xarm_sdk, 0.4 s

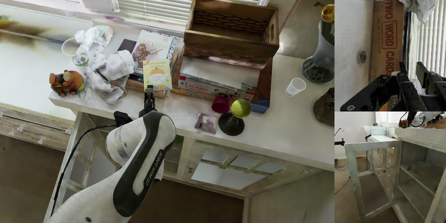R 759 -107 457, 97 5 -23, 23 0 97, 22. Camera 332 -178 1112, 46 1 -89, 3 -100 0
arm.set_servo_cartesian([759.0, -107.5, 456.8, 103.0, -0.7, 92.7])
arm.set_gripper_position(214)

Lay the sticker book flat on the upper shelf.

arm.set_servo_cartesian([766.8, -109.9, 454.8, 102.4, -0.1, 92.6])
arm.set_gripper_position(0)
